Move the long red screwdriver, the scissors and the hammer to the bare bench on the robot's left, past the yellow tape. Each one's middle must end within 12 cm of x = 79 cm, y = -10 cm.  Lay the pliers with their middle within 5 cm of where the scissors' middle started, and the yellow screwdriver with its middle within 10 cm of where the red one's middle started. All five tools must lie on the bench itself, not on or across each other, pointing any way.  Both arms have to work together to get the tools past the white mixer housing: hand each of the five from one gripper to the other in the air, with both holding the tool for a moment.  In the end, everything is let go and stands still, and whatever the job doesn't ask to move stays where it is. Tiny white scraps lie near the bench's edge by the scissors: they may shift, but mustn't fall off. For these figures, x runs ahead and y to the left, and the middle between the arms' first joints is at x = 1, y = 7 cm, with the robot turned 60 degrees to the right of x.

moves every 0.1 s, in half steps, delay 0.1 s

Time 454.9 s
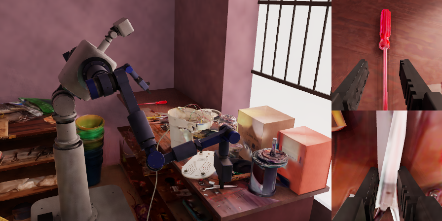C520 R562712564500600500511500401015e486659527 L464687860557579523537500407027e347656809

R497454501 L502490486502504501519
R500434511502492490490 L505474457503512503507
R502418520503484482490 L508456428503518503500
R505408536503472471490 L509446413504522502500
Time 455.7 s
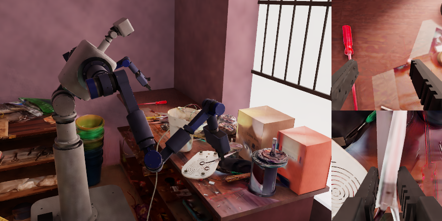C520 R564676580536592513546495411015e485656520 L467667828559580510509505401046e351653812

R505410556506462459490 L513430389506530502500
R494410567509464467490 L514428391506530502500
R485408574512464475490 L514428391506528502500
R473406582515466484490 L515428389506528502500
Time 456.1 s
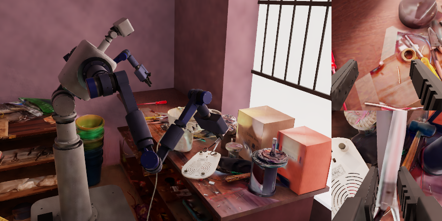C520 R562656594552579533567486427015e486654519 L470652804558582500487509401046e363649815

R463410586517468494490 L515428389506530502500
R461416586517470496490 L515430394504528502500
R459420585516472498490 L515434398504526502500
R455430590512470496490 L514432396506528502500
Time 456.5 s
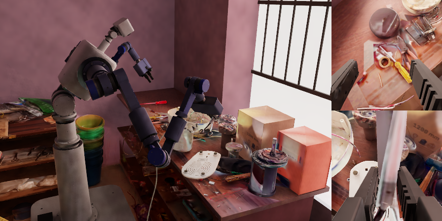C520 R554637612545572553581492443015e494651526 L473638781555583490466512407046e385643815

R450438596509468495490 L515428389506530502500
R441462603500466494490 L518434386508532501500e623452464
R435484607496464490490 L523442384511532500500e617446457
R434496605492464488490 L529456380513534499500
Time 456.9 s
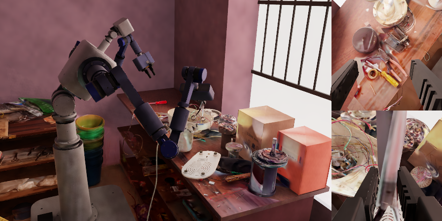C520 R541629634533569564593488466015e503648539 L476625756550585483445516418046e409633808

R435504601489466489490 L534468378518536499500
R432504604489464489490 L538476375520536499500
R430504610488464487490 L540478376520536499500
R429506611488464487490 L537478381520534499500
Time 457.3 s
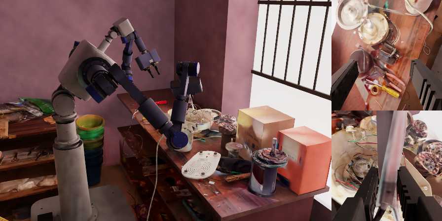C520 R526630657522572565597477493015e507645556 L484619730545587482425526439046e429621796

R427506611487462488490 L534480389518532499500e564436433
R428506609487462488490 L530482400516530498500e552442437
R428504609488464487490 L528484410515526500500
R440504590491470490490 L518490440509516499500
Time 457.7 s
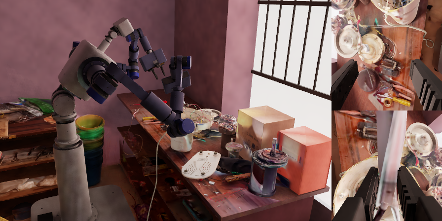C520 R511632680511577562592468523015e509641576 L491616708542589484414533461046e441610783

R451502573492476493490 L508494469504508500500
R468502547496486494490 L503498488
R483500526499492497490
R494500510
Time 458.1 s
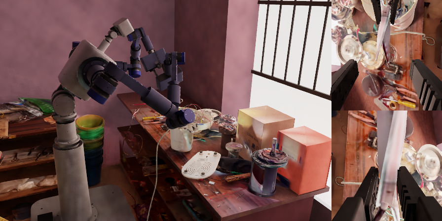C520 R504632692507579561587466535015e508637587 L492615704541590484413534465046e444606778

hold
hold
hold
hold
L505506498500500500492
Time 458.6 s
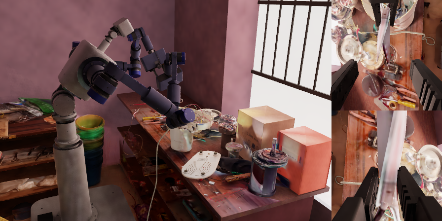C520 R504632692506579561587466535015e508637588 L492615704541590484413534465046e444607778

L508514497500500500492
L518532492500502500500
L526546489501504503500
L522544489
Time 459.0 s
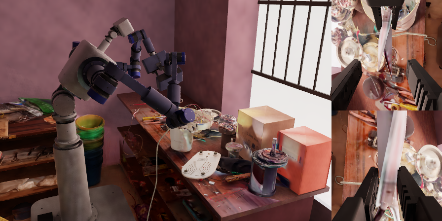C520 R504632692506579561587466535015e508637588 L496620702541590484412534467039e444609777

L516538492
L510524496
L504512500
L502506501500500500461
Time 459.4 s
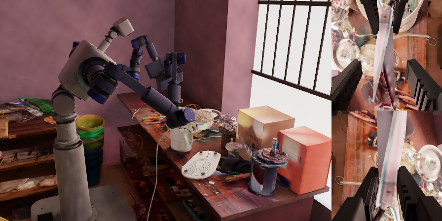C520 R504632692506579561587466536015e508637588 L499626701540590484412534467039e443612777

L502502501500500500461
L502500501500500500476
R500500500500500500484 L500500500500500500490
R500500500498500499484 L500500500500500500491
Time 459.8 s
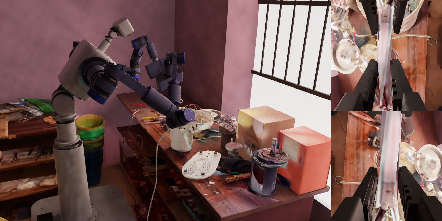C520 R504632692507579561587466535017e508637588 L499626701540590484412534467010e443612777

R500500500500500500484 L500500500500500500491
hold
hold
hold
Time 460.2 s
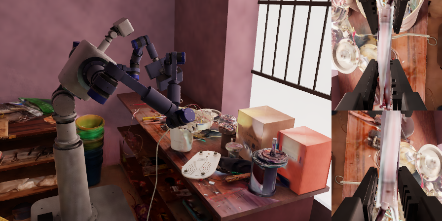C520 R504633692507579560587466535017e508637588 L499626701540590484412533467010e443612777

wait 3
R500500500500500500523
R500500500500500500523
R500500500500500500515
hold
hold
